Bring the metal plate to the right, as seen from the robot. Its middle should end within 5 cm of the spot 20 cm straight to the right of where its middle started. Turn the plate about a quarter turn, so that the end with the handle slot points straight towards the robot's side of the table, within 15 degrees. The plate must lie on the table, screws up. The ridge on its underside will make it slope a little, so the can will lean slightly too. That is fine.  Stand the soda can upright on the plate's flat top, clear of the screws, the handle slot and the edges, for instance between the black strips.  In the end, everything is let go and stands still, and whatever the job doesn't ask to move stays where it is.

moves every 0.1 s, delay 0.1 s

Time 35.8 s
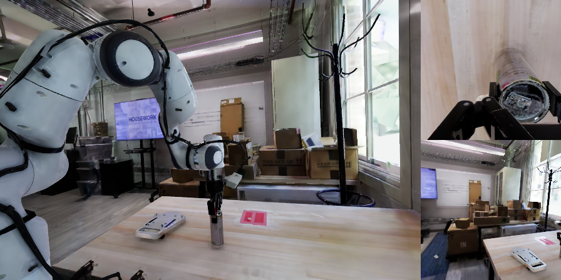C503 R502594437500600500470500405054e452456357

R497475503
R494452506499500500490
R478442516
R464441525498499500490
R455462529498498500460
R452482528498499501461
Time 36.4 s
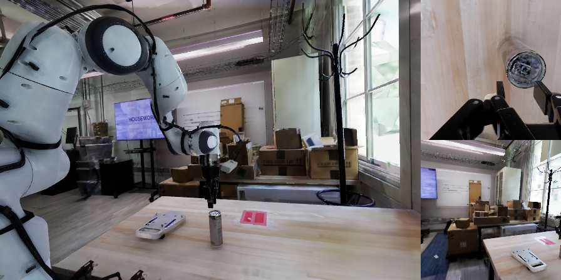C503 R493576445501600498470499404028e444450357

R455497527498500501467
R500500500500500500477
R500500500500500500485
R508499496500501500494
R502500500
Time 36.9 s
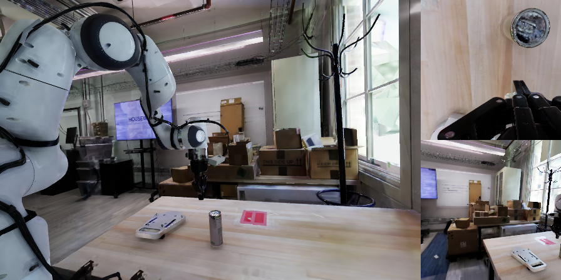C503 R487575447502600497470497405000e439448359

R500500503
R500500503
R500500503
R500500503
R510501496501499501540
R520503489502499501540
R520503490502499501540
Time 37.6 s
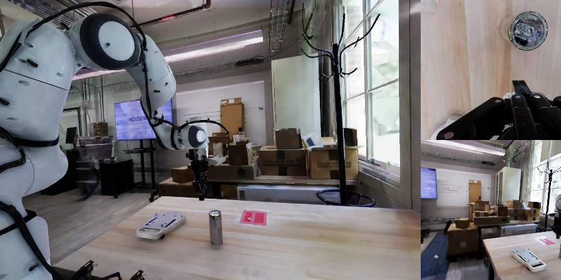C503 R488576446501600496471497404011e439448358

R523505489503500501540
R522506491504500501540
R521507493504500501540
R515507497504499502540
R512509500504499502540
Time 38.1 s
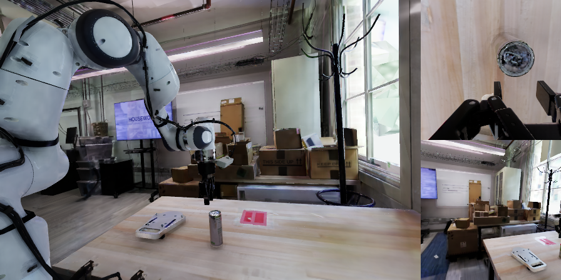C503 R496577439502600496470497405053e440448357

R509512503504499502534
R509513504504500502526
R508515505504500502518
R509515505504499502509
R509515505504499502500
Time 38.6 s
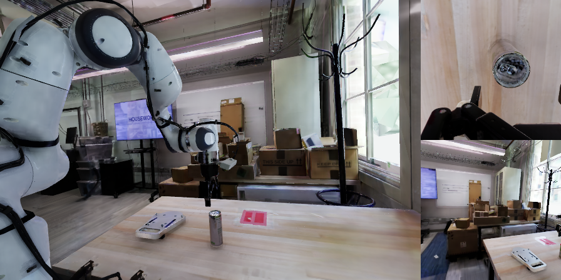C503 R498579437501600497470497405087e442449356

R510515505504499501500
R509513505504499501500
R508511506504499501500
R507509507504499501500
R506508508503498501500
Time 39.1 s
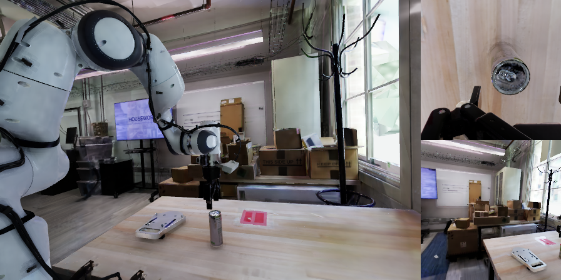C503 R499580437500600498469498405087e443450356

R505507508503498501500
R505507508503499501500
R505507507
R505505505
R504503504
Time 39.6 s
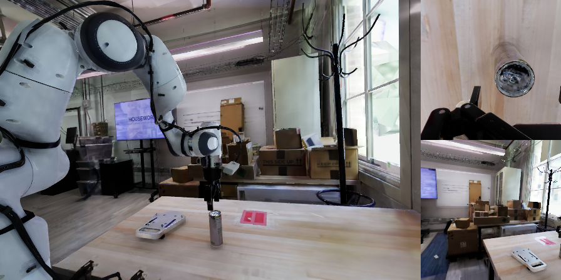C503 R500582438500600500470500405087e445451356

R502500503
R500498502
R498498501
R498498500
R498498498
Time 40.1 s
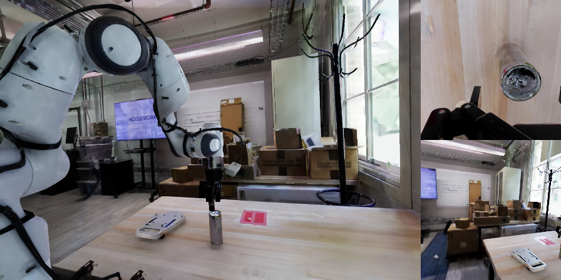C503 R501582439499600501471501404087e447452356

R499499497
R499499497
R499499497
R499499497
R499499497
R499499497
R499499497
R498499498
R498499498
R498499498
R498499498
R499499498
R499499498
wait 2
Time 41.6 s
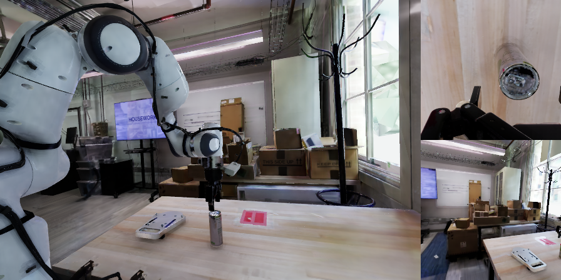C503 R501582438499600501471500404087e446452355

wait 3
R500503499
R500506498500500499500
R500508497
R500510496
R502509497
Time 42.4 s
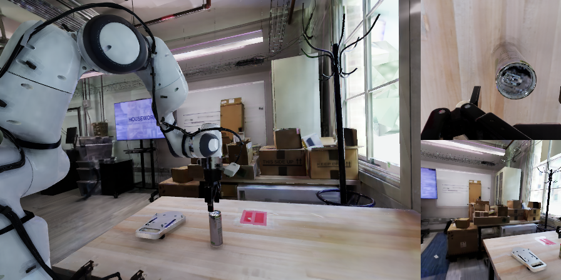C503 R500583437499600499471499404087e446451355

R503510499
R504511502
R504513504
R504515505
R503516507
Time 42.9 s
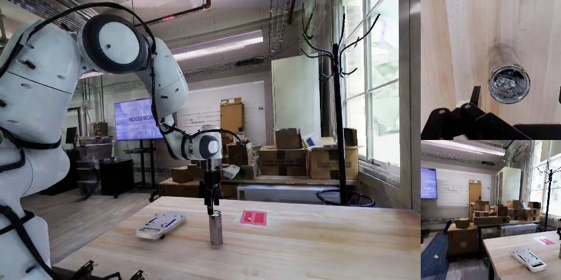C503 R500585435500600498471498404087e446452355

R503518508
R503519509
R503519509
R503519510
R503519510
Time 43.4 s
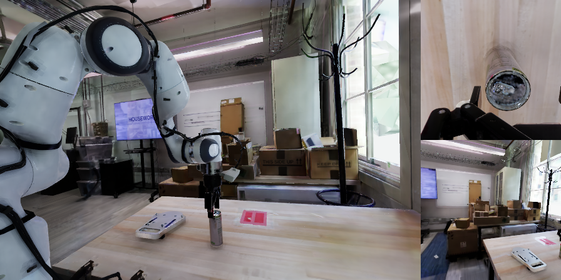C503 R500588434500600498471498404087e448453356

R503519510
R503517510
R503514510
R504512510
R504510510
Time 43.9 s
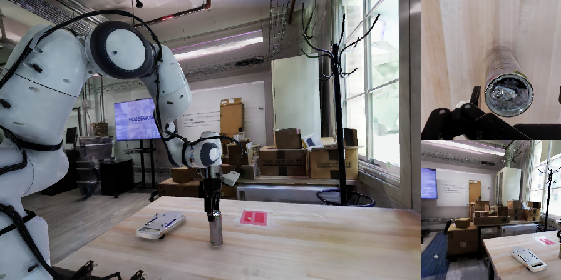C503 R499591434500600498471498404087e449454357

R504509510
R503508509
R503506507
R504503505
R503501503
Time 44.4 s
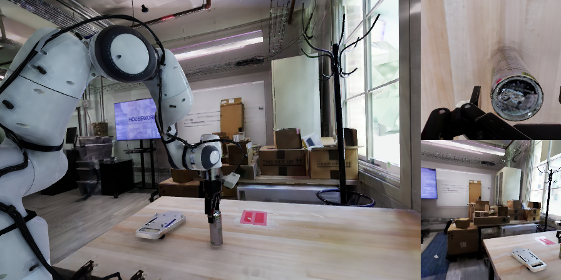C503 R500594437500600500471500404087e451456357

R502499501
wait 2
R499499499
R499499498
R499499498
R499499498
R499499498
R499499498
R499499498
R499499498
R499499498
R499499498
R499499498
R499499498
R499499498
R499499498
R499499498499500499460
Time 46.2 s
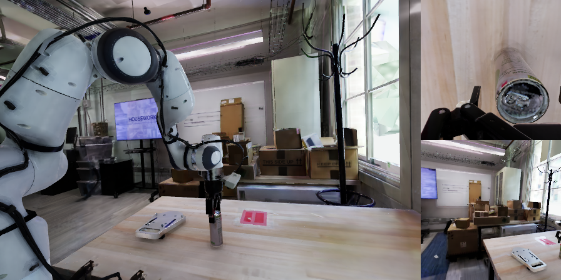C503 R501594437500600501471501404087e451456358

R499499498499500499460
R499499498499500500460
R500499499499500500460
R500499499499500500460
R500499500499500500460
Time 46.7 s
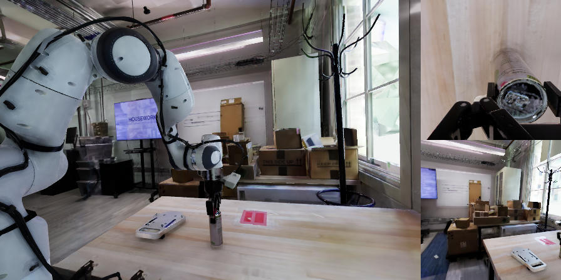C503 R500594437501600500471500404054e451456358

R500500500500501500460
R500500500500501500460
R500500501500500500460
hold
hold
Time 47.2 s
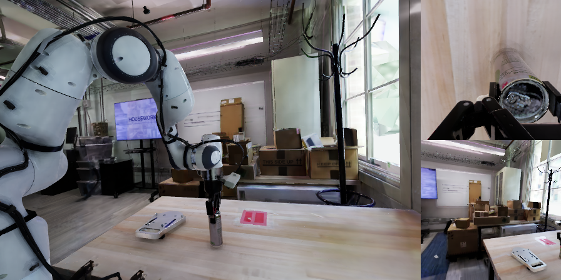C503 R500594437501600499471500404054e450455358

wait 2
R501498500
R501497500
R501489500
R501482500
R497468503
R493456506499500501490
R477450516
R465449525
R458463529499498501490
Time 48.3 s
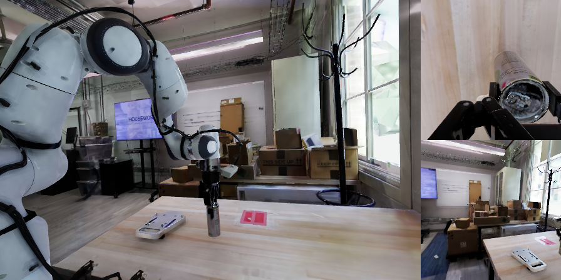C503 R496581441501600498469498405054e444451358

R456478528
R457491527
R469498519
R470499519
R470498521500501502490
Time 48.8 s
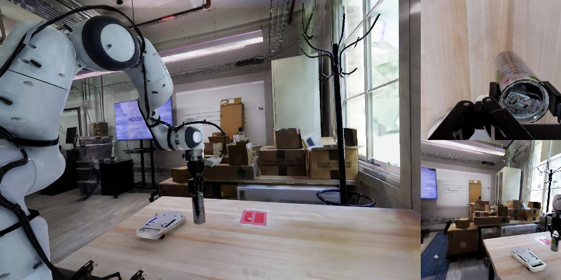C503 R481576450501600496472496404054e437448362

R466497526
R471497524
R470497526
R470497528500501502490
R467497531
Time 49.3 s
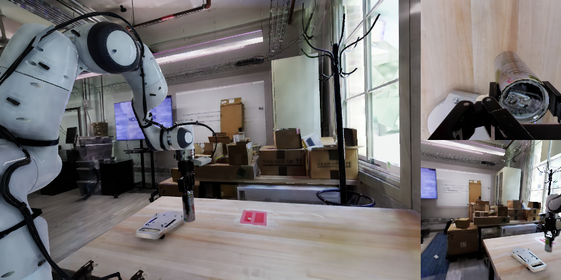C503 R469577458501600494471495404054e435448366

R474497528
R473498530
R472499532500501503490
R469500536500501503490
R476501532500501503490
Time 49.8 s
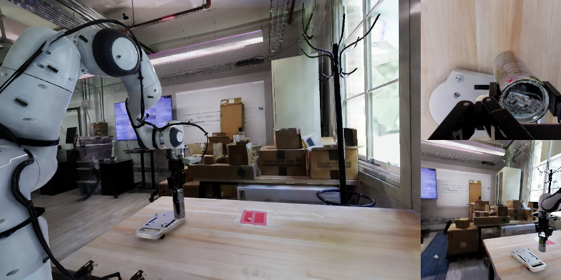C503 R456576465501600493471494405054e433448370

R474503533
R474504534
R472505535500500503490
R477505532
R481509529
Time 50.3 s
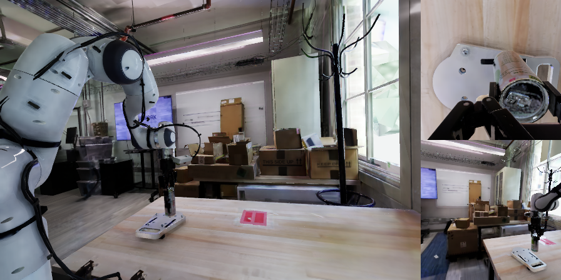C503 R443576474501600492471493405054e433451375

R486512526
R489514523
R491514521500501502490
R493512520
R495510519
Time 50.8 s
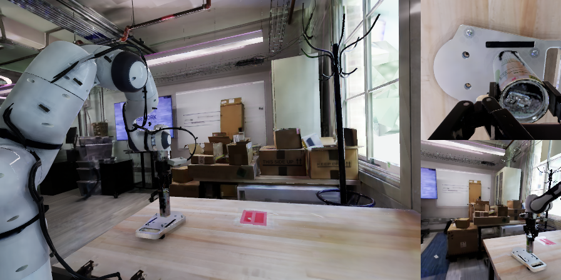C503 R437579479500600492471492405054e433454380

R496508518
R497508516
R497508516500501502490
R497508515
R498507514
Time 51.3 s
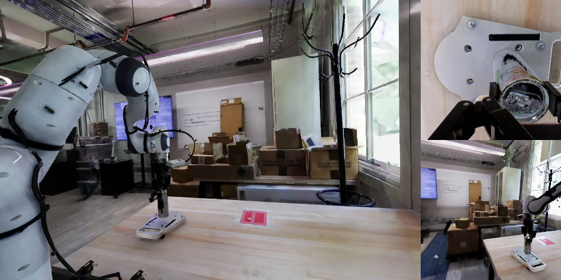C503 R434582481500600491471492405054e434456383

R500505513
R502504512
R503503511
R503503510
R503503510
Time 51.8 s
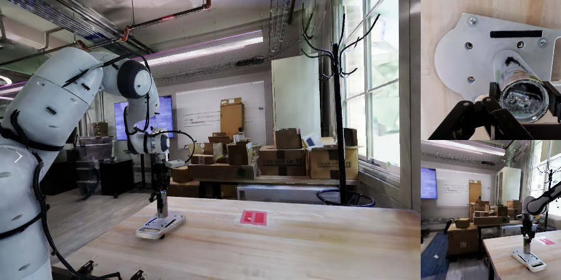C503 R434582482500600491470492405054e434457384

R502503509
R501503506
R500502504
hold
hold
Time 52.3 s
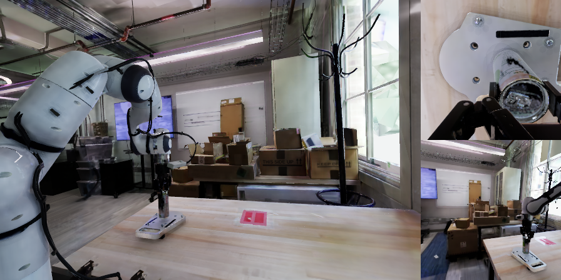C503 R435583484498600492470491405054e436459385

R499498499
R499497498
R499498498
R500498498
R500498498
R500498498
R500498498
R500498498
R501498498
R501498498
R501498498
R501499498
R500500498
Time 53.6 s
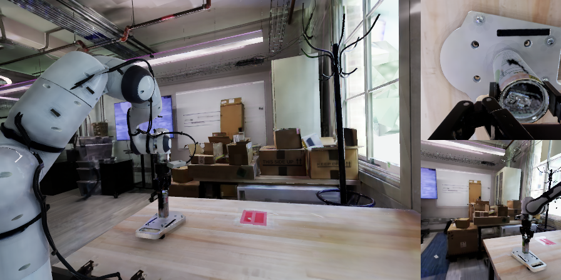C503 R435583485498600492470491405054e436459385

R500500498
R500501498
R500501498
R500501498
hold
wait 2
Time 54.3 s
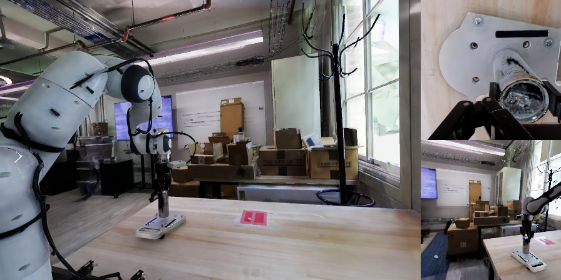C503 R435583484499600491470491405054e436459385

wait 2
R499503501
R499506501
R498509501
R499511502
R499513503
R500512505
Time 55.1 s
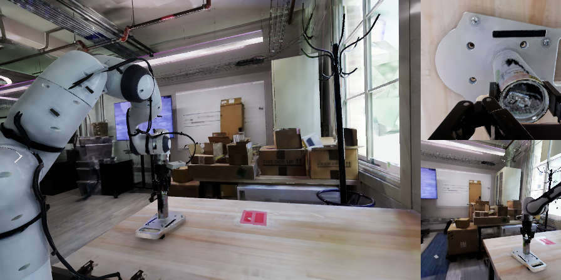C503 R434584483498600490470490405054e436459385

R501510506
R502509507
R501509507
R501509507
R501509507
R501508506
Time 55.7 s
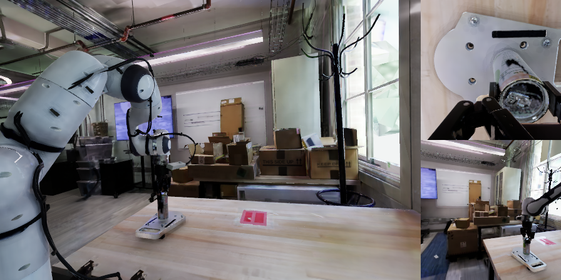C503 R435585483499600491470491405054e436459385

R500506505
R499503504
R499502504
R500502504
R500502503
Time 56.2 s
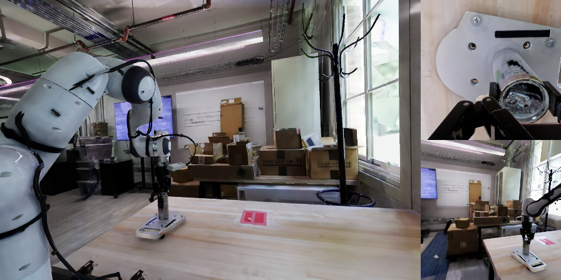C503 R434586484499600492470492405054e436459386

R500502502
R500502501
R500502501499500501533
R500502501499500501533
R500502500499500501533
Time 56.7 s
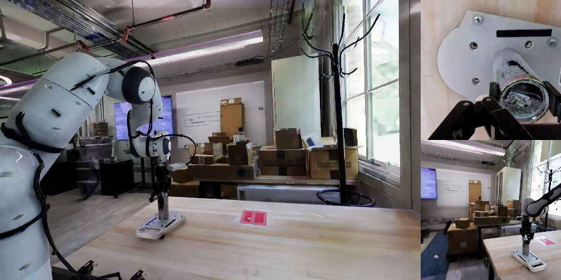C503 R434586484498600492470492405065e436460386

R500501499499499500527
R501499498499499500518
R501498498499499500510
R501497498
R501498498
